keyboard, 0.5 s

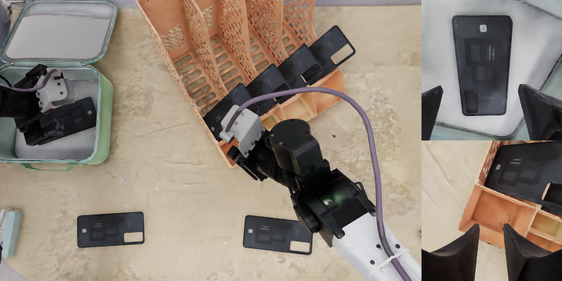R 52 604 60, -58 70 42, 59 1 80, 28. L -377 645 145, 39 91 13, 34 -2 -94, 88. Camera 713, -2 99 13, 100 2 0

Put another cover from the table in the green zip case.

R> d49 r42 s69 i8 q9 j10 x1 L> d34 r30 s61 i6 e5 l2
